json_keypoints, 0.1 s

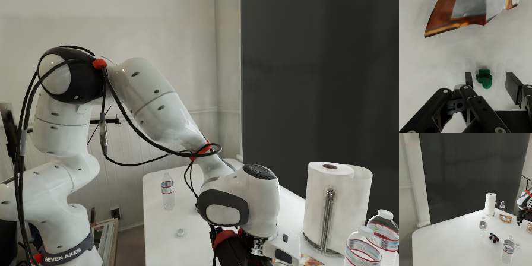R 460 -305 37, -1 0 -100, 16 99 0, 46. Camera 228 -561 533, 37 91 -19, 92 -38 -5
{"arm": {"points": [461.2, -305.8, 157.4, 454.2, -338.0, 37.3, 464.9, -272.4, 37.5]}}

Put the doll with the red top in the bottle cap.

{"arm": {"points": [465.6, -308.2, 154.8, 459.7, -340.4, 34.8, 469.9, -275.4, 34.9]}}
